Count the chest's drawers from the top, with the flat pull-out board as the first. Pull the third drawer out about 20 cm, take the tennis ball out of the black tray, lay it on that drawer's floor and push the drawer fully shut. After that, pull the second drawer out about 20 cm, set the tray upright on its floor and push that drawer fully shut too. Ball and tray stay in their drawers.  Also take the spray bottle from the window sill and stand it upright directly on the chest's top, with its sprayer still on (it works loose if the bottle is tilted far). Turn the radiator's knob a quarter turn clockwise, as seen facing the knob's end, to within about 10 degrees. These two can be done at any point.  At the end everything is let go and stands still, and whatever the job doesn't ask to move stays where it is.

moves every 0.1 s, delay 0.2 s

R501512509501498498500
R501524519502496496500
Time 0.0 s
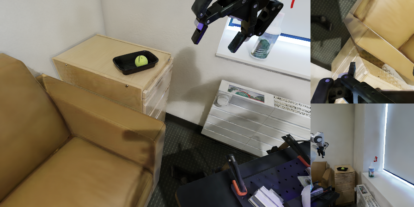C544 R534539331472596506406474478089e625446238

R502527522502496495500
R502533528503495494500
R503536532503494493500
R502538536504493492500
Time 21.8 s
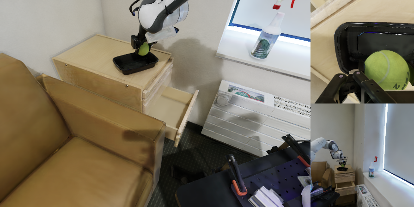C544 R492598443481594529418501443064e572492339

R545493469503500496490
R551491464503500496490
R544491466502500497490
R545491464502500497490
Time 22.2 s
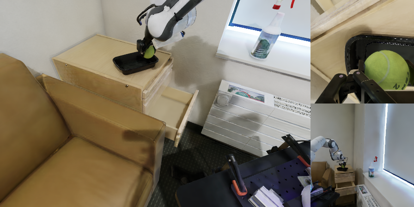C544 R500600440483593533419505442064e574487337

R546492463502500496490
R550493461503500496490
R542493466502500497490
R541497465501500497490
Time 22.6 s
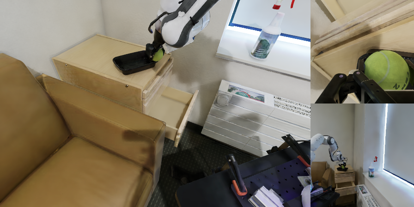C544 R512601433486592536420511441064e577478334

R542501464501500498490
R545506463501499498490
R537504468
R533511471499500499490
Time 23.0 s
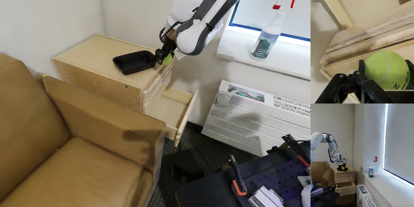C544 R523603427488592538422515439064e578473331

R529517473498499499490
R528525474
R522520479498499500490
R517528484497499500490
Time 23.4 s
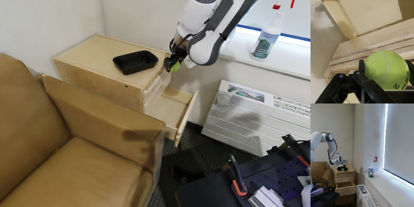C544 R531609421489592537423515438064e578472330

R512534488496498501490
R510541490495497502490
R507534494496497502490
R504537498496497502490
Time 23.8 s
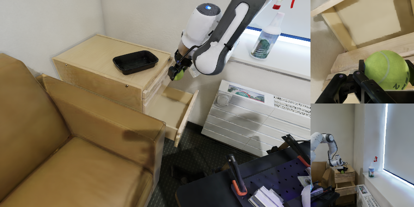C544 R536618416489594533424514436064e578475333

R501539501496497503490
R499544501495497503490
R499536502496497503490
R500538503495497502490
